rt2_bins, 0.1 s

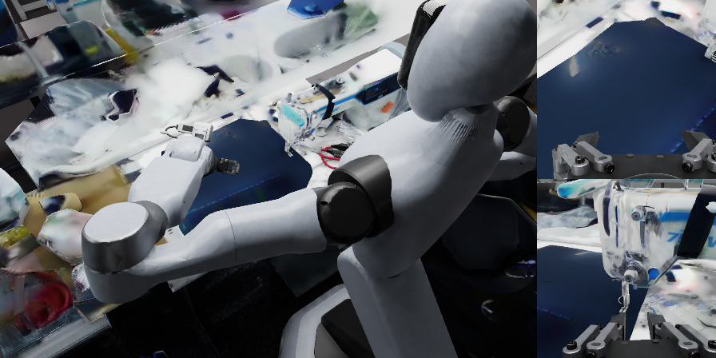R 343 -121 105, 88 29 -38, 31 -95 0, 24. L 458 197 124, 41 -45 -79, -74 -67 0, 90. Camera -267 528 1046, 52 -35 -78, -56 -83 0

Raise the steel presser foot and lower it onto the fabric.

1 128 128 128 128 128 128 186 128 128 128 128 128 128 0
